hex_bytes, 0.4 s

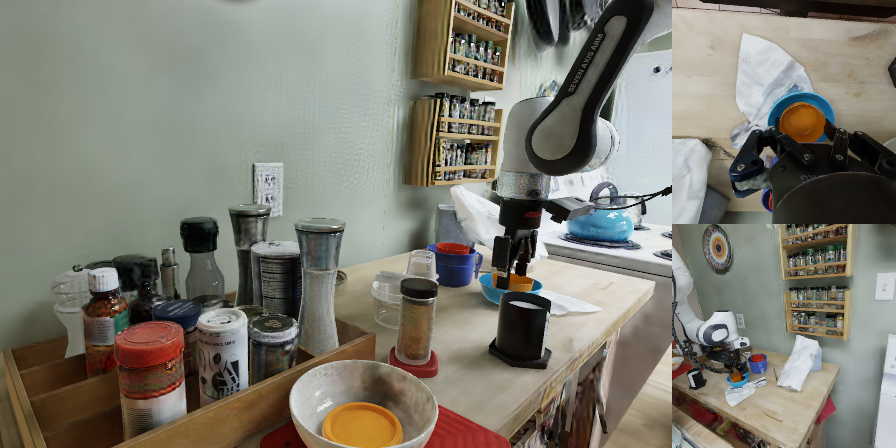R 353 252 761, -1 100 0, -73 -1 -69, 76. Camera 292, 1 19 98, 100 -3 0

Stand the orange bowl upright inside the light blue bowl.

80080485F80080080096B
